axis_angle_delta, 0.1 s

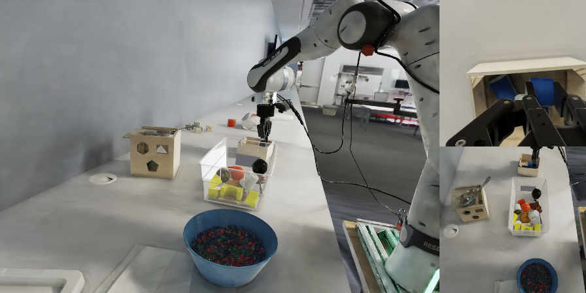R 441 -470 69, -9 2 -100, 20 98 0, 25. Camera 355 626 359, 24 -93 -29, -96 -27 8

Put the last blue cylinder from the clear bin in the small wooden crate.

position: 0.0 0.1 -1.3; rotation: -0.12 -0.61 0.78 2.0; gripper: 0.0
